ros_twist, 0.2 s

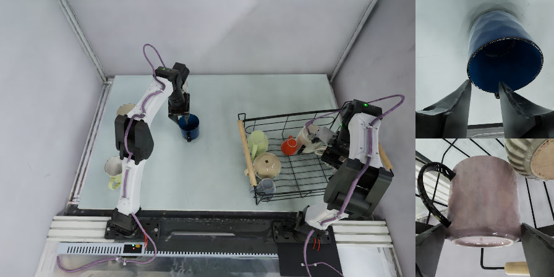R 196 -464 158, -15 -19 -97, 80 -60 -1, 85. L 416 141 108, 12 -8 -99, 3 -100 8, 31. Camera -174 -3 966, 51 4 -86, 2 -100 -3

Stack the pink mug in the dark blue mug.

right_twist: {linear: {x: 0.096, y: 0.011, z: 0.108}, angular: {x: 0.04, y: -0.43, z: -0.13}}
right_gripper: {position: 0.066}
left_twist: {linear: {x: -0.066, y: -0.049, z: 0.034}, angular: {x: -0.45, y: 0.22, z: 0.15}}
left_gripper: {position: 0.032}
